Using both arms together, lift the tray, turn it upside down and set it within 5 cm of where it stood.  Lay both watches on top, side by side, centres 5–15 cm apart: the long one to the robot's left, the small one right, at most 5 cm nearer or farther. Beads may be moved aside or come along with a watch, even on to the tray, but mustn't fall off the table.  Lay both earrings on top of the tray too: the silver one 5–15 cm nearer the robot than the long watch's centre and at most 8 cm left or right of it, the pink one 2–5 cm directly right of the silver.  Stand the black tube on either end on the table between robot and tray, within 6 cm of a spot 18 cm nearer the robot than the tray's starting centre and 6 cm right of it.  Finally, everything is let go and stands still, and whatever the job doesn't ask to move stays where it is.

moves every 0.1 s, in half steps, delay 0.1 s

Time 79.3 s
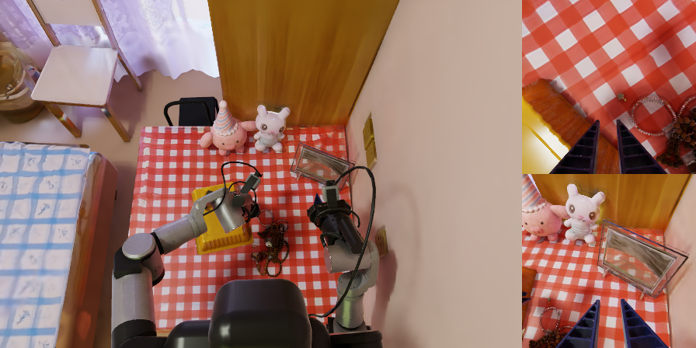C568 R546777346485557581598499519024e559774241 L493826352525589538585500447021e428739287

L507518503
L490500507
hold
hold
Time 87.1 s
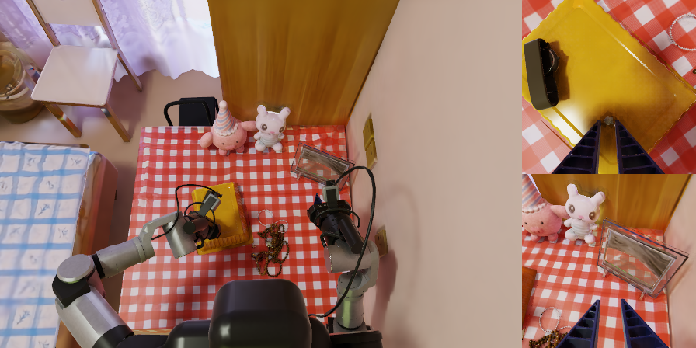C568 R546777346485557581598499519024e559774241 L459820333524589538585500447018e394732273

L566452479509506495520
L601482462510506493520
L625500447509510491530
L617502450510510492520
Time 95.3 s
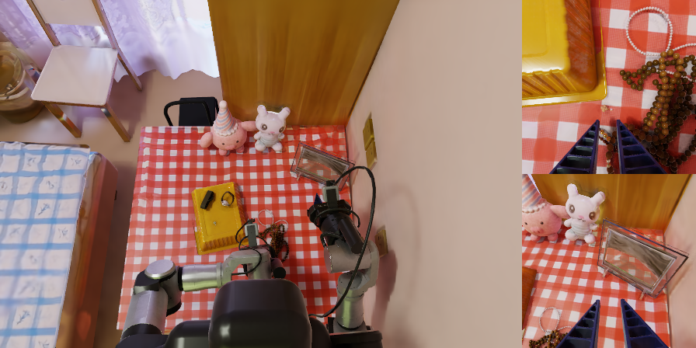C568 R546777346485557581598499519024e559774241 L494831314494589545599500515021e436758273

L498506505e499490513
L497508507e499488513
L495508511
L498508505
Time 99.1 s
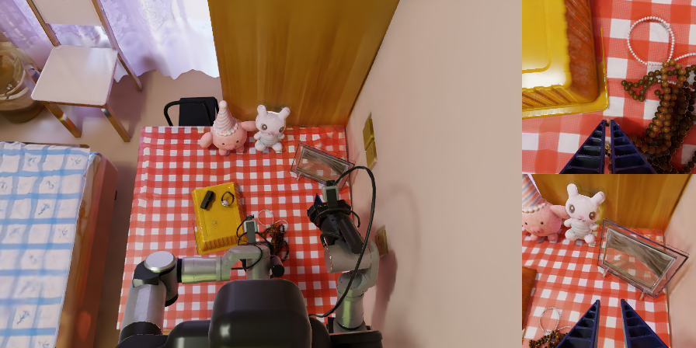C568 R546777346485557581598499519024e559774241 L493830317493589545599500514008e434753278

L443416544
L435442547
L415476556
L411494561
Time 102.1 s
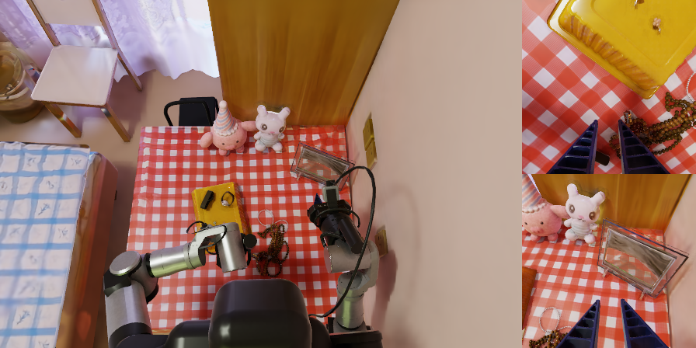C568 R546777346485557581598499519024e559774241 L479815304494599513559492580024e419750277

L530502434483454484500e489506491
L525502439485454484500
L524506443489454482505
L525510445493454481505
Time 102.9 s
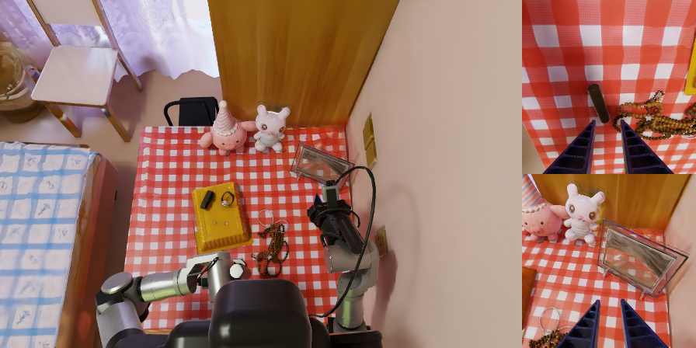C568 R546777346485557581598499519024e559774241 L488819283516598509489493599029e412758264

L509512471505474489500
L503504484499494497500
hold
hold
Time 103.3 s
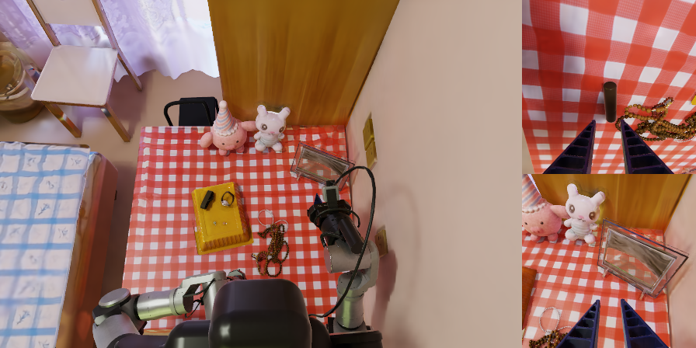C568 R546777346485557581598499519024e559774241 L490821279521597514474492596029e409763255

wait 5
L504526506
L508554512501498498500
L505564509
L504558506
L505542504
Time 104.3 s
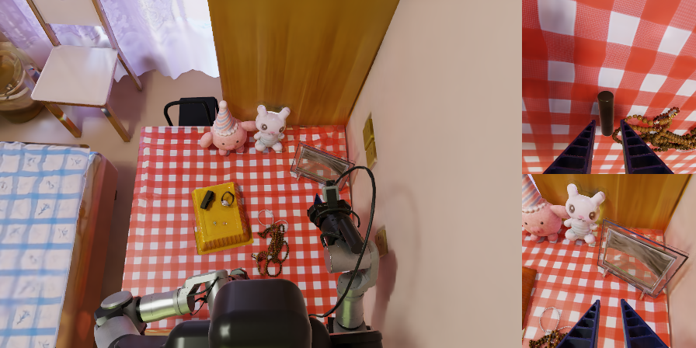C568 R546777346485557581598499519024e559774241 L492830281522596515473491596029e410764253

L502532501
L503518499499500502471
L499508497499500502471
L499504497500500500482
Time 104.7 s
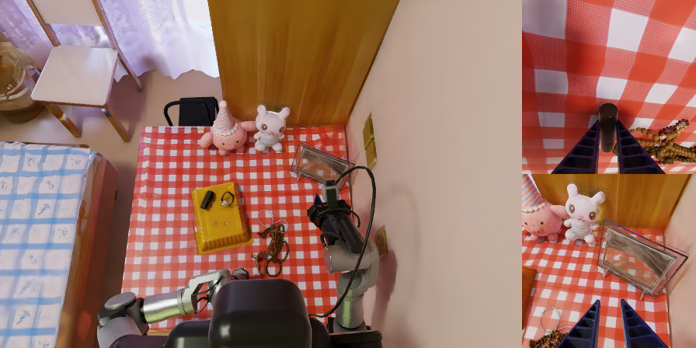C568 R546777346485557581598499519024e559774241 L493835282522597515472491596019e412765252

L498502499500500500483
L496502498500500500483
L496490498
L496478498
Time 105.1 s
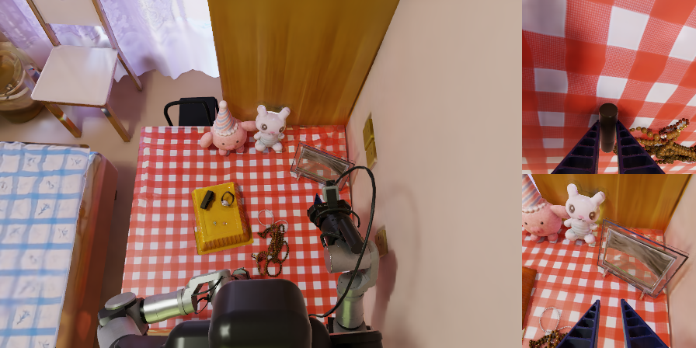C568 R546777346485557581598499519024e559774241 L492835282521597515472491596018e412765253

L502452501
L503436503
L505456504e505502502
L505484504e505506494
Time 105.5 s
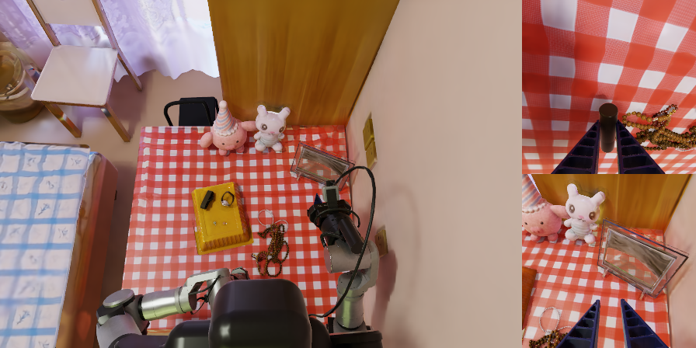C568 R546777346485557581598499519024e559774241 L492828281521597514472492596018e411764254

hold
hold
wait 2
L495492506515520500490
L488486512530538502490
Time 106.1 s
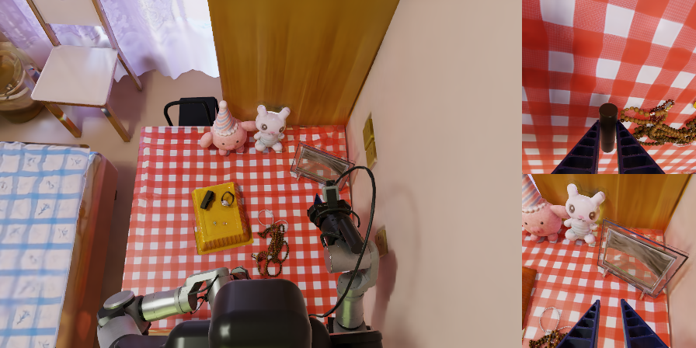C568 R546777346485557581598499519024e559774241 L492825282522596516475489596018e411764254

L482484511534546502490
L484482510535548500490
L482482511536546503490
L484482510534546502490
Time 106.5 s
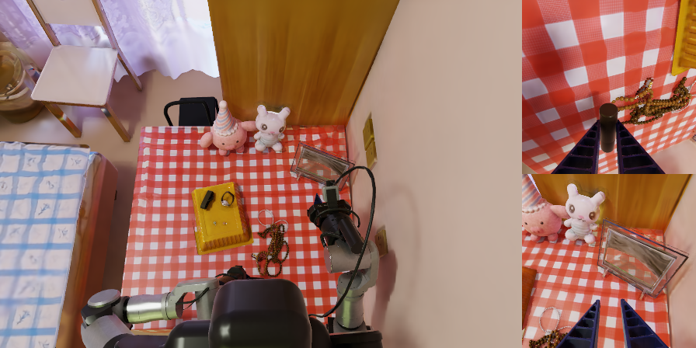C568 R546777346485557581598499519024e559774241 L489823285527591530502468595018e403759254

L484484510534548502490
L482484511534546502490
L482486510532546501490e451456482
L484488510534546502490e455454482
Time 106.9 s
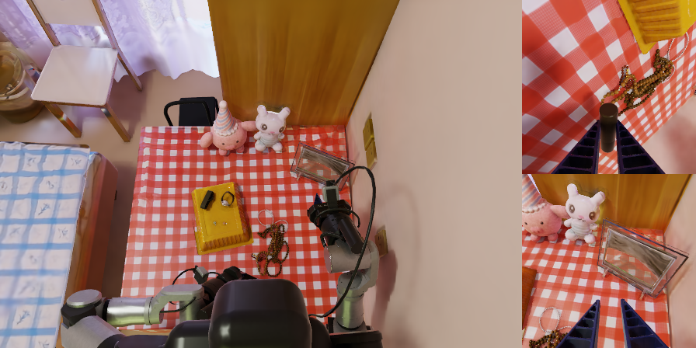C568 R546777346485557581598499519024e559774241 L486818288540581543536443574018e391749252

L482492511534544502490
L480496511534546502490
L478498514536542507490
L478502514537538510490
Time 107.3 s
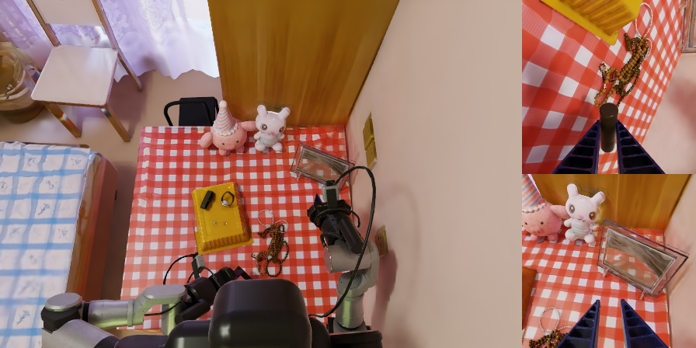C568 R546777346485557581598499519024e559774241 L483816291555569547557428540018e383740250

L483502514541530516490
L478508514544522524490
L484506510546518525490
L484508510546518525490
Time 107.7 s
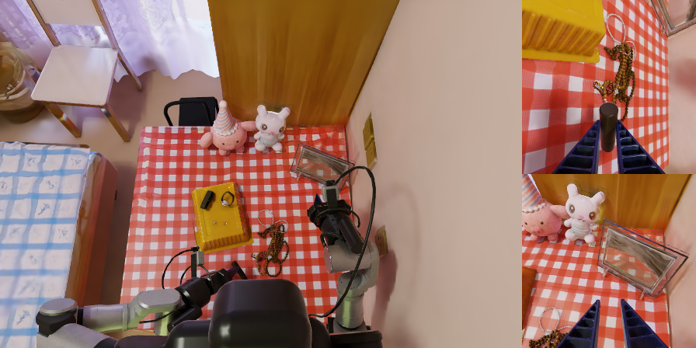C568 R546777346485557581598499519024e559774241 L480815295557562554570429507018e382739247

L484512510546518525490
L483514512547518523490e508528453
L483516512546518525490e509528451
L482518511546518525490
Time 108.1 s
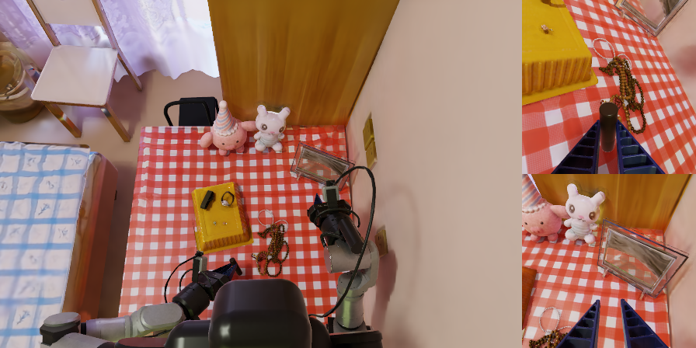C568 R546777346485557581598499519024e559774241 L478816298556548568580449470018e383745238

L483516512546520525490
L481520513546518525490
L483518514548518526490
L483518514548518526490
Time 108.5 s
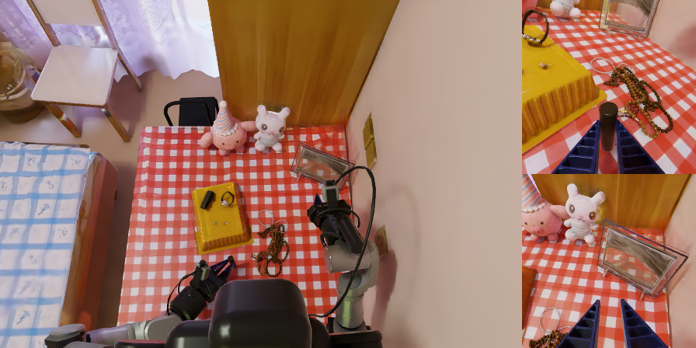C568 R546777346485557581598499519024e559774241 L476817300559534573581474447018e385749233

L488524508531512518490
L491528505515506511490
L497524501505504504490
L497518501
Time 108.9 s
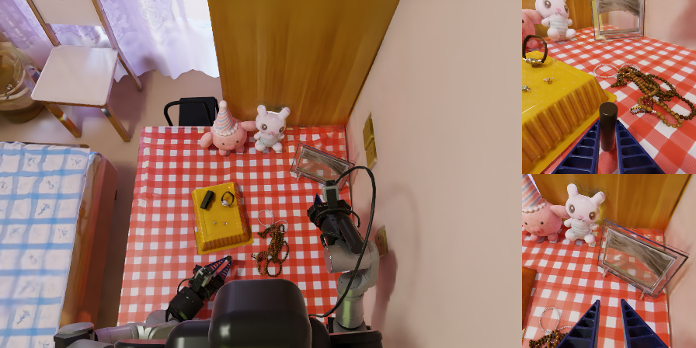C568 R546777346485557581598499519024e559774241 L473822302562524575577499436018e388753234

L500510500500500500514
L500504500500500500508
L500502500500500500505
hold
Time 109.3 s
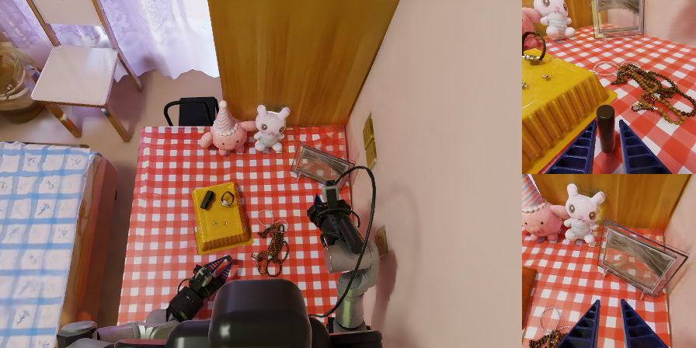C568 R546777346485557581598499519024e559774241 L473823303562524575577500436026e389753235

hold
hold
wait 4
L500500500500500500519
L500498500500500500519
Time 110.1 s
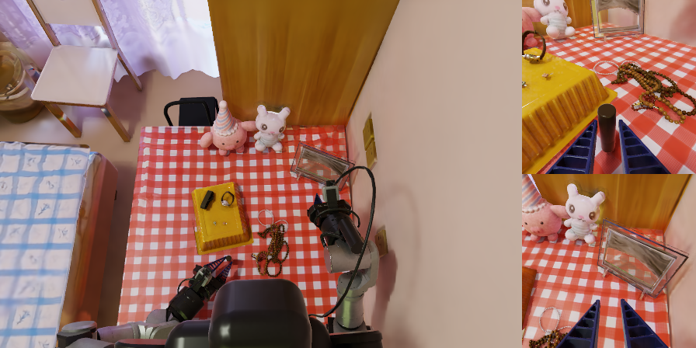C568 R546777346485557581598499519024e559774241 L473823303562524575577500436025e389754235

L489480486500500500519
L477462472500500500510
L469444475488490508510
L470432484476478513506
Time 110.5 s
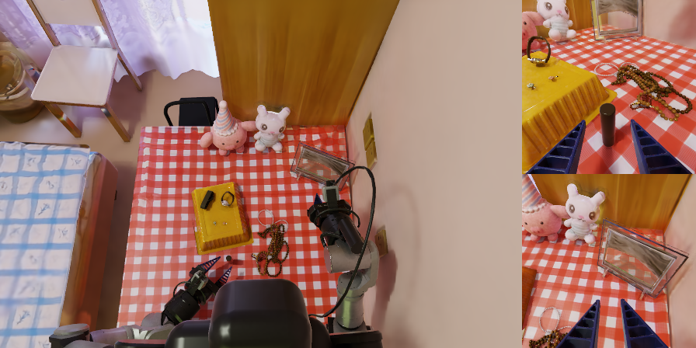C568 R546777346485557581598499519024e559774241 L469819300560527575578501437052e385749233

L478408486469472515506
L475406487465470519500
L487432490476480513500e480464520
L503462488487494505500e490482513
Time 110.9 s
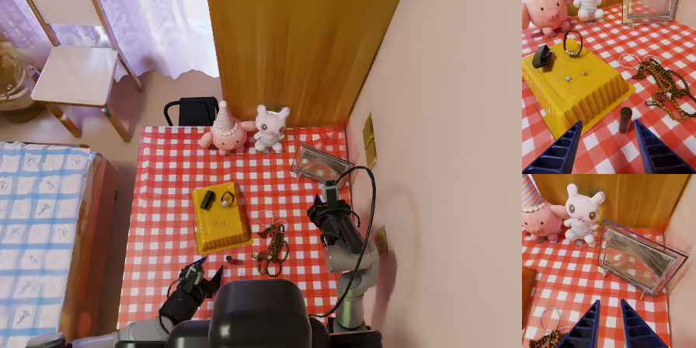C568 R546777346485557581598499519024e559774241 L463806298541547578588501453059e379739228

L506488492
hold
hold
hold
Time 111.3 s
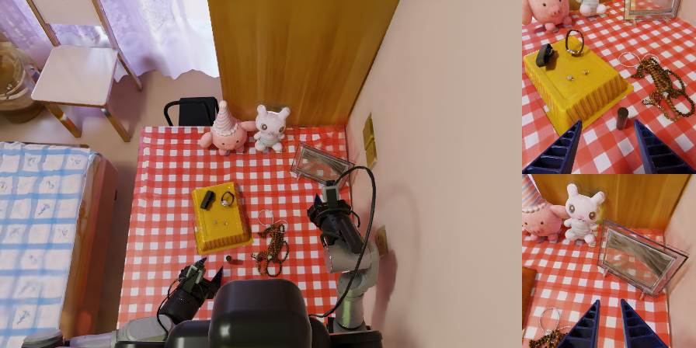C568 R546777346485557581598499519024e559774241 L463803297540550577589500454059e378737230

hold
hold
hold
hold
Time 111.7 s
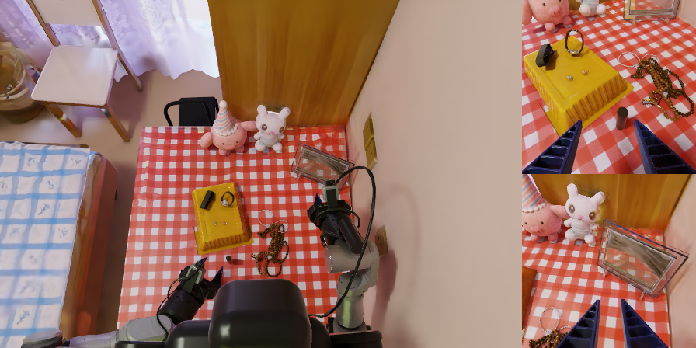C568 R546777346485557581598499519024e559774241 L463803297540550577589500454059e378737230

hold
hold
hold
hold
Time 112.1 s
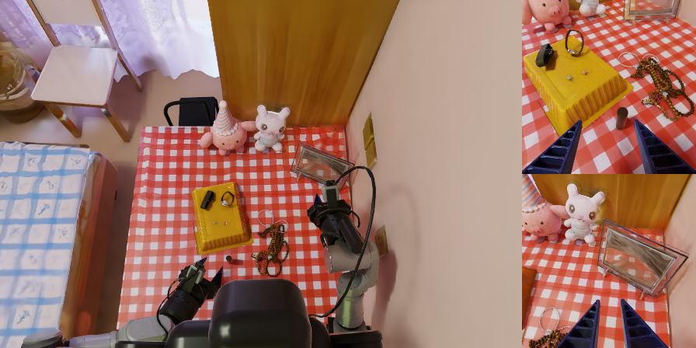C568 R546777346485557581598499519024e559774241 L463803297540550577589500454059e378737230

hold
hold
hold
hold
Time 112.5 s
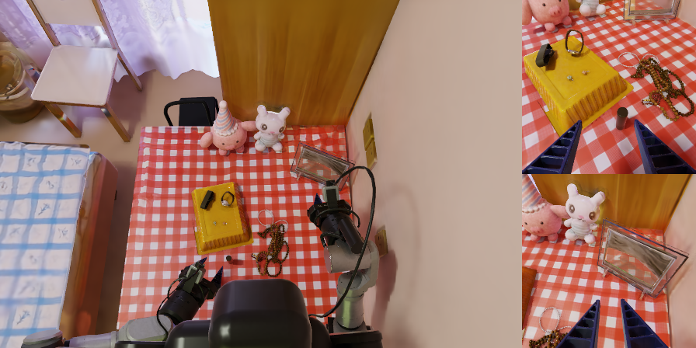C568 R546777346485557581598499519024e559774241 L463803297540550577589500454059e378737230

done
